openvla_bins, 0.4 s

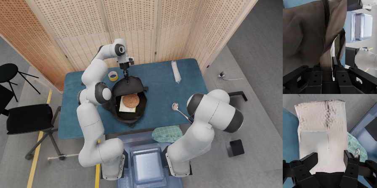R 504 213 1224, 3 48 88, -66 67 -35, 50. L -115 -106 1197, 15 94 32, 4 32 -95, 9. Camera 1225, -2 -48 -88

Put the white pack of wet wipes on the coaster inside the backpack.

123 120 132 128 128 128 151 128 128 128 128 128 128 1
